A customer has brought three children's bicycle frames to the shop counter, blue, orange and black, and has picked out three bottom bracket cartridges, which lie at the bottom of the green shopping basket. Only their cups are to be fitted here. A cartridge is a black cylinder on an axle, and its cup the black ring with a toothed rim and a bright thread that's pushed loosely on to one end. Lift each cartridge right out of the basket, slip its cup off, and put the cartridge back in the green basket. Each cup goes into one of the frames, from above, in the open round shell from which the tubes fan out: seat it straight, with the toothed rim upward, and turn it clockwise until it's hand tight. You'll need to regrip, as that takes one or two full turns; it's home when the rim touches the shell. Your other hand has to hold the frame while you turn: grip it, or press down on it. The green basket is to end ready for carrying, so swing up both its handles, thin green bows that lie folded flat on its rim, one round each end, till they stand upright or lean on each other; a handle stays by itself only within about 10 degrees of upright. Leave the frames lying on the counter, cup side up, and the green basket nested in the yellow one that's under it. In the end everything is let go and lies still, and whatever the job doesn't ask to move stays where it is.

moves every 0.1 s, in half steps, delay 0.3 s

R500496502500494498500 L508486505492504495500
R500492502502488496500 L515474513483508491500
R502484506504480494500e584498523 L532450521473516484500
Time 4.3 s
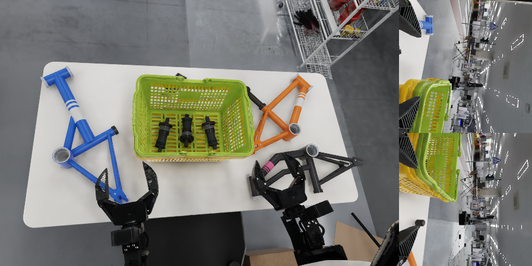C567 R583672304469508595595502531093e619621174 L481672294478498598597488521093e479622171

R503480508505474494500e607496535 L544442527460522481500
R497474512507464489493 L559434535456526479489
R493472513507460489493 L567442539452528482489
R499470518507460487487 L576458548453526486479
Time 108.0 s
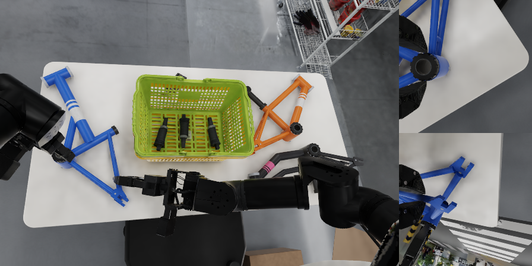C567 R473706285417553520444418485015e600624263 L431704302501600496411503546050e434582248

R564436493494500498500 L498468502
R579416482488498495500e616480523 L500464502502496500500
R580398473484494495500e620470518 L511456509504494496495
R580392473480494496500 L521452514505492494495
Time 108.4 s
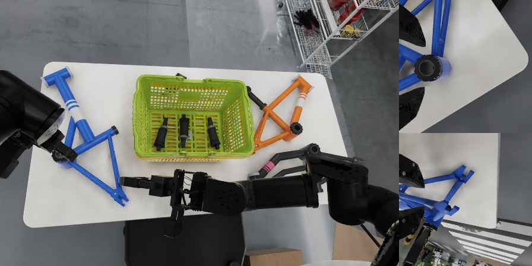C567 R481704284419555519442419486035e608623265 L432701302502600496412504547069e433581248

R581390481481496493500 L534446523507488489488
R584390493485496491500 L544444525507484485490
R587394505489498491500 L548446528507482485484
R590396519493500489500 L550450528507482485488
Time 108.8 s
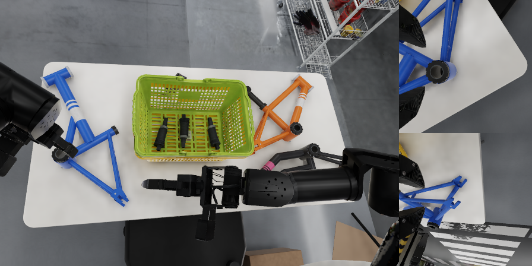C567 R499688279423563509437423495035e630616269 L435693303505600498410506543066e431577245

R593406535495500488496 L555454530505482484483
R594412547499500490500e575436490 L555456530505482482488
R598428564503502490500e569438482 L555460532505480482484
R596438568503500490500 L559462531504480480489
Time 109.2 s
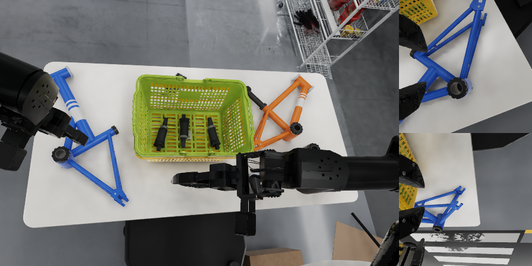C567 R519671279430571502429430502035e648604270 L445683308516599503407514533050e430574244

R595456585505500490500 L559464529502480480491
R596468597509502489500 L559466529500478480495
R595486603509502489500 L559466529498478480500
R591494603509502489500 L559466529498480480500
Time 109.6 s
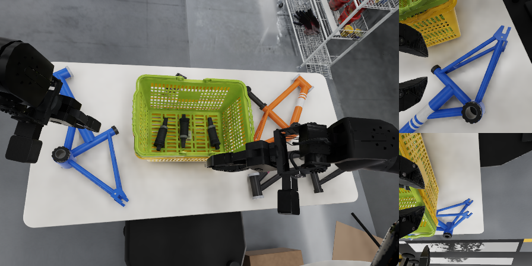C567 R540659289436577500423436502032e661591268 L457674314528596509406526521034e430574245

R589504607509502489500e504486502 L557468530498482480500
R587508607507502491500e496494506 L550472528499482482500
R580514602507502491500 L540478523497484486500
R574516594507502491500 L536480517497488488500
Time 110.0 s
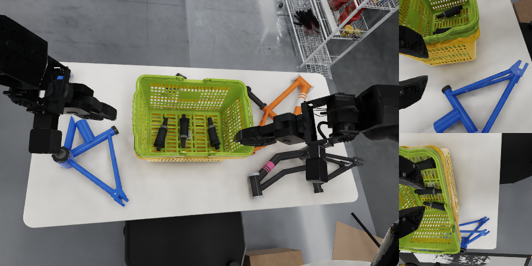C567 R559658308443582504418443499032e666583267 L469667320539591513408539507030e431574246

R552508574508500495500 L527486516497490490500e504514504
R539506559506500496500 L521490512499492492500e504514502
R515500531 L512498503500496494500
R499496514
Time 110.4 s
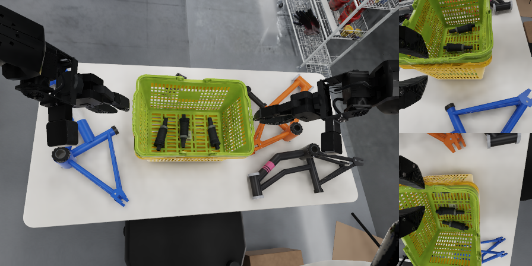C567 R576662326449586508414449497032e665582269 L477662325546587516412547498030e432575248

R492496501
R492496501
R496496500
R496496500
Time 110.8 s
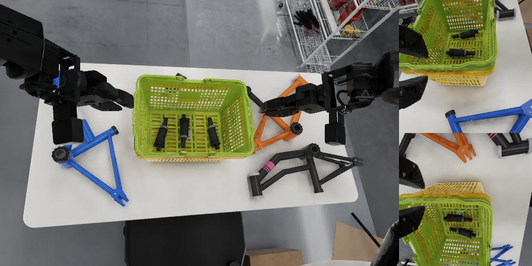C567 R580662331451586509413451496032e664581271 L480661326549586517413550496030e432576248

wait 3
R494510500 L502510502500498500500
R488520501500502500500 L506522504502496500500
R482532499498502500495 L514532501
R482540497498502500495 L518538497500498500500
R484536497500502500495 L520534496
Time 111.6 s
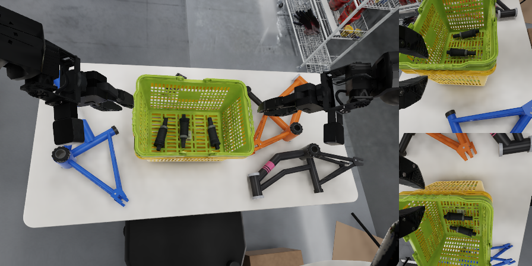C567 R578663332450586510413450496032e663582271 L480662326549585518414550495030e432577248

R488532497 L522530494
R492524497 L516522497
R494518496 L512516497
R500512498 L508508497
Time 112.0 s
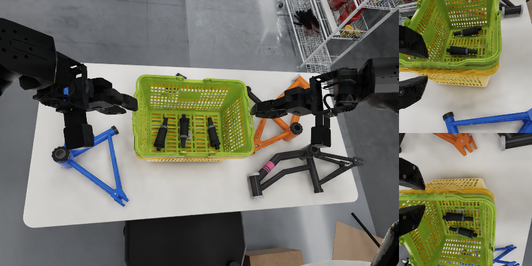C567 R574669332450586511414450497028e661584272 L482668327548585520414550494030e433579248

R500506498 L506504498
R502504498 L504504498
R502504498 L504502498
R502504500 L504502498
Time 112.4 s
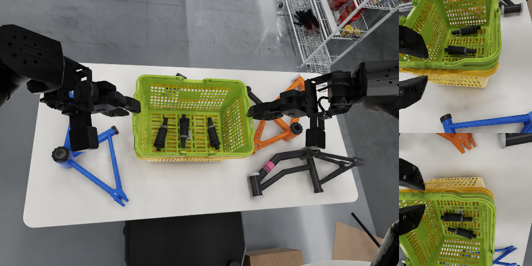C567 R573671332450586511414450497027e660586273 L483671327548585519414550494030e433580248

R502504498 L504502498
R502504498
hold
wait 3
R500500500500500500481 L500500500500500500477
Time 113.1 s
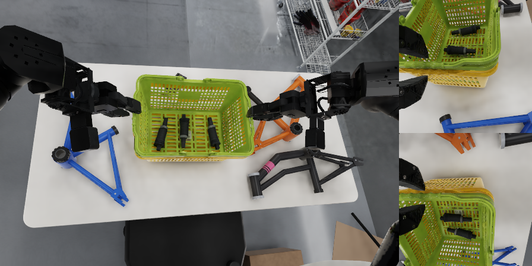C567 R573671331450586510414450497027e660586273 L484671326548585519414550494030e433580248

R500500500500500500481 L500500500500500500477
R500484500498500502485 L502484500500500500482
R498470500498500504495 L502470500500500498494
R492446501500500506500 L506448502502500494500
R484430503501500508500 L512430505501500492500
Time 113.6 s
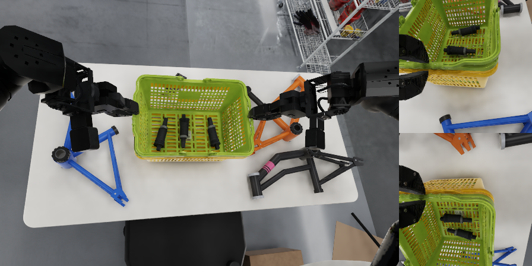C567 R573671331450586510413450497012e660586273 L484671326548585519414550494012e433580248

R472422504501498508500 L523422506501500490500
R466422503503498508504 L533420507503500490504
R454422502503498512500 L543422507503500490500
R446424500501500512500 L551426508503500490500
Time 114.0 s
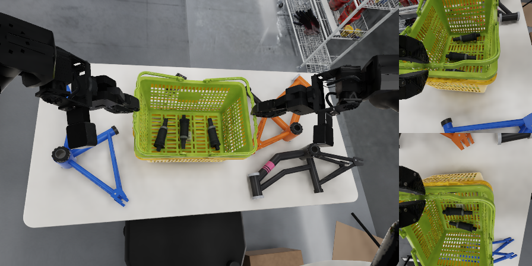C567 R572663331448585509415448498011e661583272 L485662326551584518415552494012e432578247

R440434501501500510500 L557434507503500490500
R434440499503498510500 L559442507501500490500
R430450498501498510500e477512516 L565450507501502490500
R427456496501498510500e473516518 L569456508503502490500
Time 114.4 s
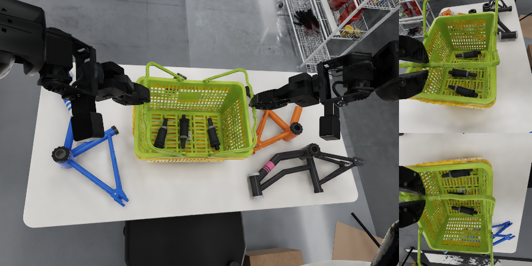C567 R565649331443582509418443499011e661581273 L493649326555581519418557494011e431575247

R429468496501500510500 L569466506503500492500
R435476495501500508500 L565474505502500494500
R444484497498500506500 L557482505500500494500e511518513
R452490496498498504500 L550488504500502494500e511520513
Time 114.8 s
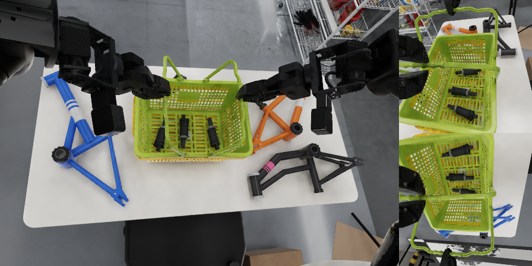C567 R552641331438578509422438498011e657582277 L506640327560577520422562495011e432575248

R464494497500498504500 L538492503501500492500
R474496498 L528494502
R486496499 L512496501
R492496501 L506496502
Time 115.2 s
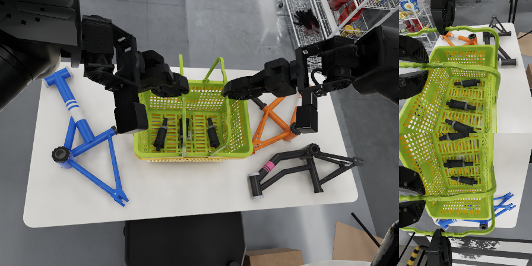C567 R541638330435576509424435498011e652584280 L516638328563575520424565495011e434577250

R496496500 L502496500
R498498500 L502496500
R498498500 L502496500
R498496500 L500496500
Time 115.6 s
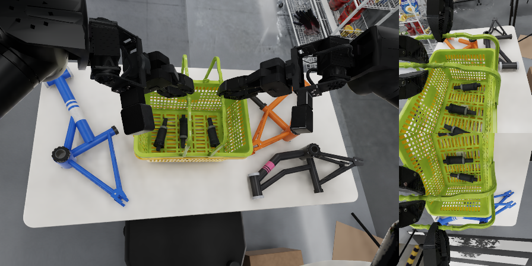C567 R539638330435575509424435497011e651584280 L518638328564574520425566496011e434578251

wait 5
R498498500500500502523 L502498502500500500523
R500498500500500502523 L502498500500500500523
R502500500500500500519 L498500502500500500519
R502502500500500500508 L498504500500500502508
R512490501500500500509 L486492501500500502508
R522478500500500500507 L478480500500500502507
